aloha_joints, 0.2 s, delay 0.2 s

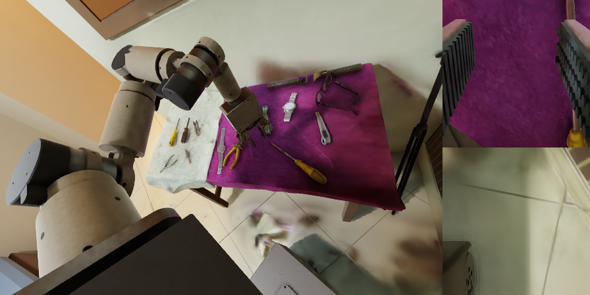R joints 106 -95 57 77 -32 -51 -134, 335 -337 -271, 34 -2 -94, -1 -100 2, 76. L joints -44 56 6 -116 -97 86 -154, 487 346 87, 0 0 -100, 96 -30 0, 35. Base. Head 49 69. Camera 327 41 579, 12 62 -77, 62 -65 -43
[-0.766, 0.969, 0.103, -2.023, -1.688, 1.502, -2.679, 0.46, 1.849, -1.662, 0.993, 1.349, -0.565, -0.894, -2.330, 1.00, 0.000, 0.000, 0.000, 0.863, 1.207]

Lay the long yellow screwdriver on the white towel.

[-0.861, 1.288, 0.228, -1.812, -1.796, 1.361, -2.889, 0.53, 1.849, -1.662, 0.993, 1.349, -0.565, -0.894, -2.330, 1.00, 0.000, 0.000, -0.001, 0.863, 1.206]
